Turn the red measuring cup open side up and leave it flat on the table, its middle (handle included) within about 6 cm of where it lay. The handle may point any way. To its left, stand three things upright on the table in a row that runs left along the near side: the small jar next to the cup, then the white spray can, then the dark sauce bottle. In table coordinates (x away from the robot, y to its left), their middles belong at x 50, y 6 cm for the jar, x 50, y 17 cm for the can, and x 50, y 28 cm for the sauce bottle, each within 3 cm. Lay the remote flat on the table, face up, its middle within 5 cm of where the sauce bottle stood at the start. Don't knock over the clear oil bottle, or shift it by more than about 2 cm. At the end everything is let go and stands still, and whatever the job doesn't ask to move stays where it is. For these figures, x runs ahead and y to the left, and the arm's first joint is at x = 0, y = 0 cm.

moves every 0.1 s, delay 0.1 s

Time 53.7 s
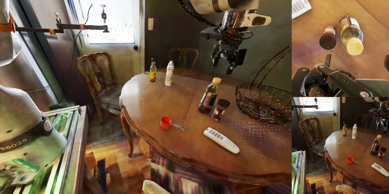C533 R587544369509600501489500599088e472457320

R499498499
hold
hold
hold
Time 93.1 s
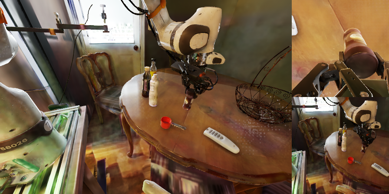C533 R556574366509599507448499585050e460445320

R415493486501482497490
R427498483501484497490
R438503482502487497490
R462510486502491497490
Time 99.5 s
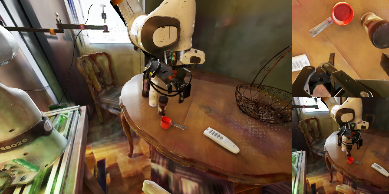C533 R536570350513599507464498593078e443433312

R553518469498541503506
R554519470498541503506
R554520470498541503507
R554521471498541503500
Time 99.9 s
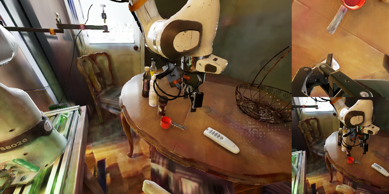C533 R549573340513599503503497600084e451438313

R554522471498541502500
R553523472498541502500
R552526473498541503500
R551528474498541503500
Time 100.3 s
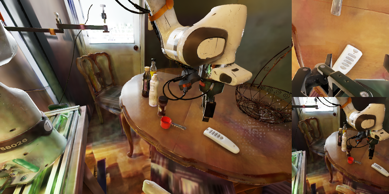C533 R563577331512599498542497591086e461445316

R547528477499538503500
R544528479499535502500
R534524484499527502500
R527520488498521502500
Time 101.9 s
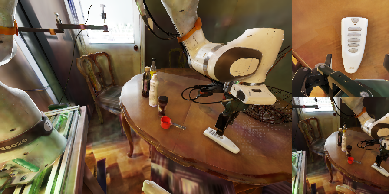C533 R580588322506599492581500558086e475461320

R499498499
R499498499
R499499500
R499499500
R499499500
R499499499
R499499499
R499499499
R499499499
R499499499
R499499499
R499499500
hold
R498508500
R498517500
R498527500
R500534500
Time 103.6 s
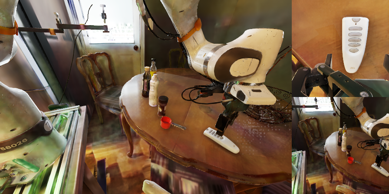C533 R580588321506599492581500558086e475461320

R503536500
R506535501
R509529502
R511523503502501497500
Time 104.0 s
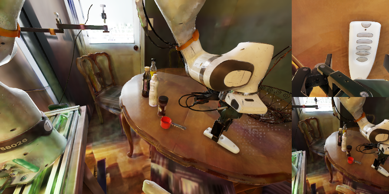C533 R578597320504599490581503559086e478464321

R512516504502501497500
R512511505502501497500
R512508505503501497500
R511507504503501497500
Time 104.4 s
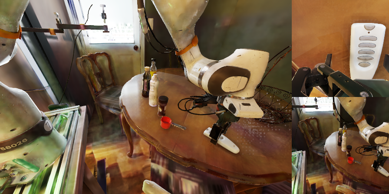C533 R578600320504599489581504559086e479467321

R510507504503501497500
R510508504503501497500
R508508504502501498500
R506506503
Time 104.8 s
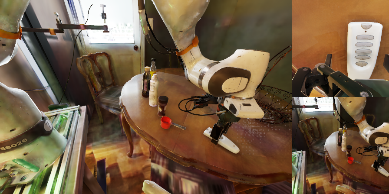C533 R579601320505599490581502559086e479467321

R504504502501501499460
R502501502501501499460
R500499501501500500460
R499498500500500500460
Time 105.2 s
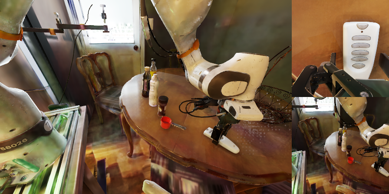C533 R581602321506599491581500558069e480469321

R499498500500500500460
R498498500500500501460
R498498500500500501460
R498498500500500501460
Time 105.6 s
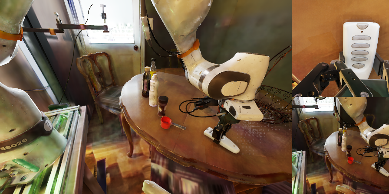C533 R581602321506599492582500558049e480469321

R498498500500500501460
R498498500
R498498500
R498498500
R498498500
R498491500
R498484500
R498477500
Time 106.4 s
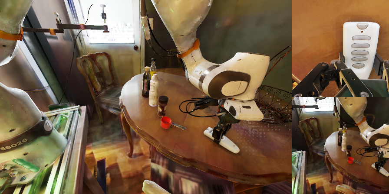C533 R581602321506599492582500558049e480469321

R498471499
R497476498
R496484497
R495492496
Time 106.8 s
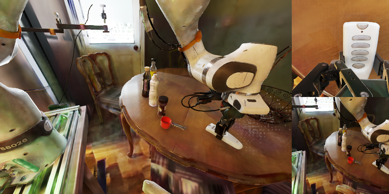C533 R582596322506600493582499557049e479466320

R494497495
R494499495
R494499495
R494498496
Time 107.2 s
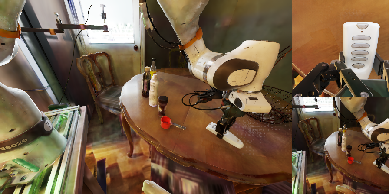C533 R582595322506600493582500557049e478465320

R495498497
R497497498
R498497499
R500498500
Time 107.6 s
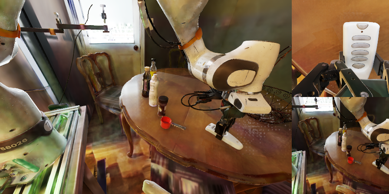C533 R581595321505600492582500557049e478465320

hold
hold
hold
hold
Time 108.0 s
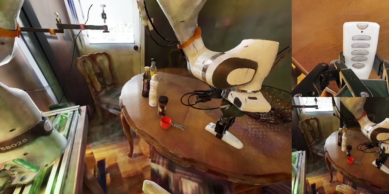C533 R580594321505600492582501558049e478464320

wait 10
R503500512500495499490
R504498523500491499490
R507496543500484499490
R509495560501479499490
R512494574501474499490
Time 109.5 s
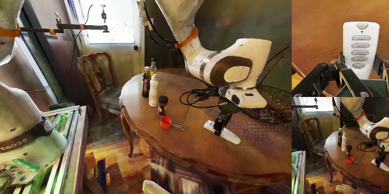C533 R580594327506599492575501566049e477464322

R513495580501471500490
R514499582500469500490
R515502581499469501490
R515510570499472502490
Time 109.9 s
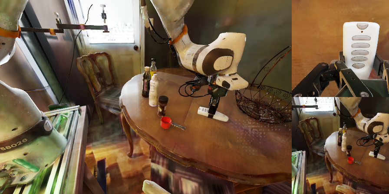C533 R582591351510599495552499586049e477466327

R515516561499476502490
R513525538499484502490
R512531520500491502490
R509526506500496502490
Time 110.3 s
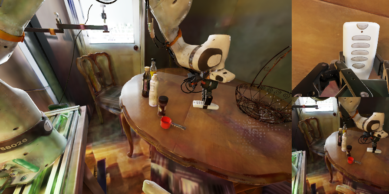C533 R584594369511599497530500595049e478473332

R508517501
R508507501
R508501502
R506499502
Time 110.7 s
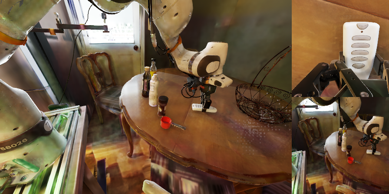C533 R585599370510599496528501596049e480478332

R505500502
R502504501
R501508501
R500509500
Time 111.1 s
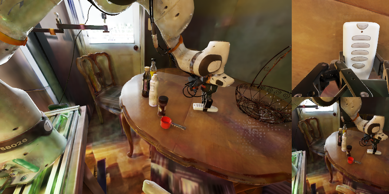C533 R586599370510599497528500596049e481479332

R500510501
R500509501
R500507501
R500505501
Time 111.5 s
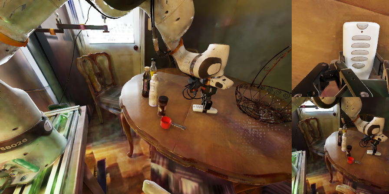C533 R586602370509600497528500596049e482481332

R500502501
hold
hold
hold
R500501501500500499522
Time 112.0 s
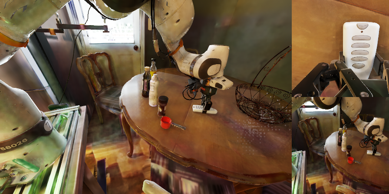C533 R586602370509600497528500596049e482481332

R500501501500500499522
R500501500500501499522
R500501500500501499515
R500501500500501499507
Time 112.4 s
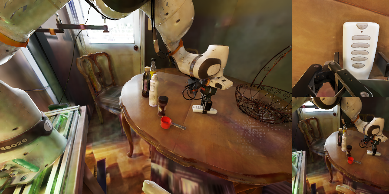C533 R586602370509600497528500596068e482481332

hold
hold
hold
hold
hold
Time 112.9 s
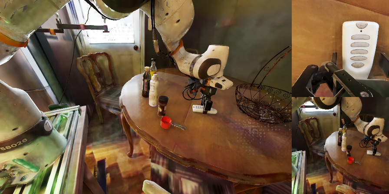C533 R586602370510599497528500596071e482482332

hold
hold
R498490500
R498480500
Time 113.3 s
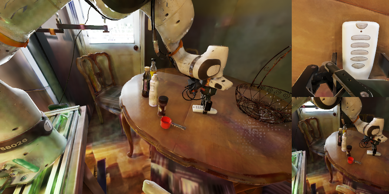C533 R586603370510599497528500596071e482481332

R498462500500500501509
R497446500499500501509
R493437499499500502513
R489435497499500503505
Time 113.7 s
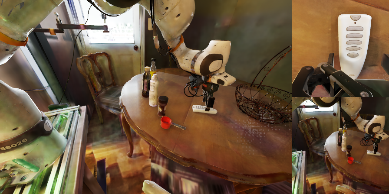C533 R588598371512599498528498596081e481479332

R486445495499500503507
R484457495498500504500
R484474494498499504500
R485486495498499504500
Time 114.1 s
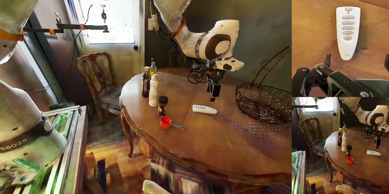C533 R589580371513599498529498596088e478471330

R486493495498499504500
R487496496498499504500
R488495496499499504500
R489493497499499503500
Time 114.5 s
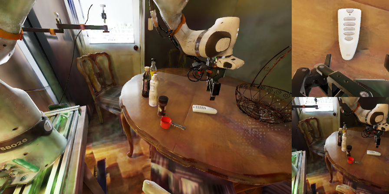C533 R588579371512599498529498596088e477469330

R491493497
R493493498
R496496499
R498499500
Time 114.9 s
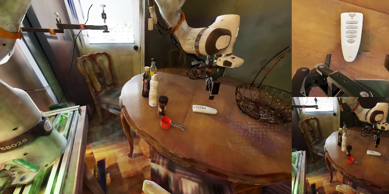C533 R586578370510599497529500596088e476467330

hold
R501502500
R502502501
R502501501
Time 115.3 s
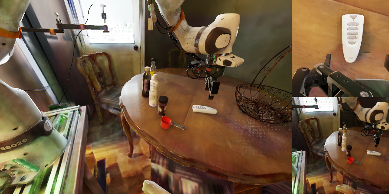C533 R585577370510599497528500596088e476467330

R502501501
R502501501
R502501501
R503501501
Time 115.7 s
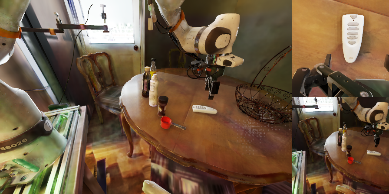C533 R585577370510599497528500596088e476467330

R502501501
R502501501
R502501501
R502501501
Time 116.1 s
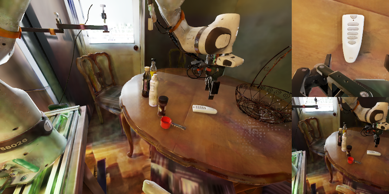C533 R585577370510599497528500596088e476467330

R502501501
R502501501
R502501501
R502501501
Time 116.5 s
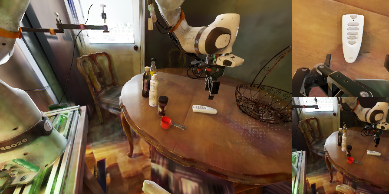C533 R585577370510599497528500596088e476467330

R502501501
R502501501
R502501501
R502501500
done
